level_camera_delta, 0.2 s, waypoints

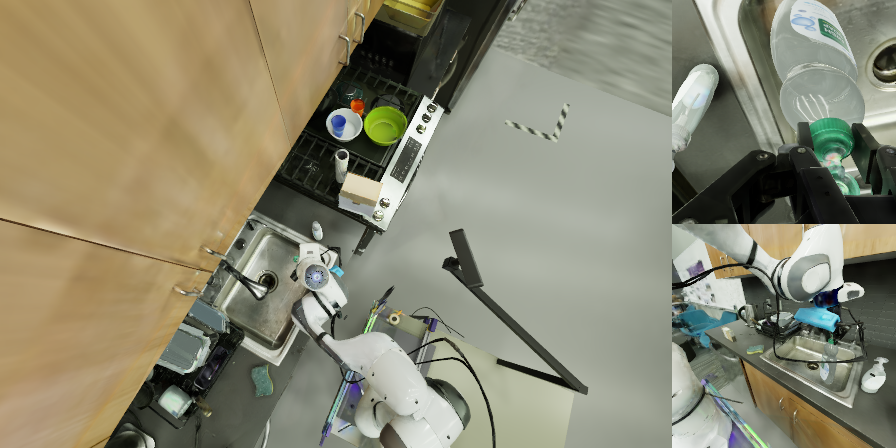R -130 1122 155, -22 95 24, -70 2 -72, 31. Camera 1466, 0 96 27, 100 0 0

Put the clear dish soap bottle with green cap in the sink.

R480540498501501503469
